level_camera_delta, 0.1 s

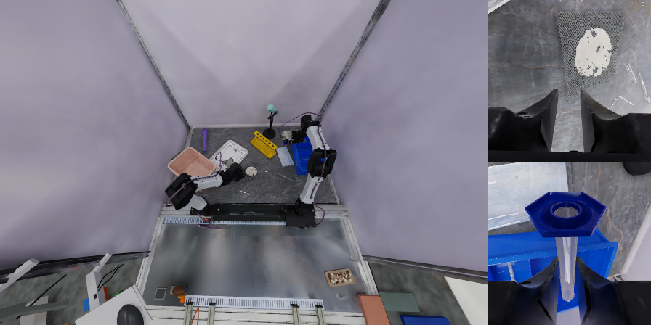R 333 810 624, -31 91 29, -8 -33 94, 19. L -43 906 402, 31 75 59, 79 -55 28, 27. Camera 955, -3 87 49, 100 4 0

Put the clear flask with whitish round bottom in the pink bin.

R526493535508505504481 L500500500500500500499
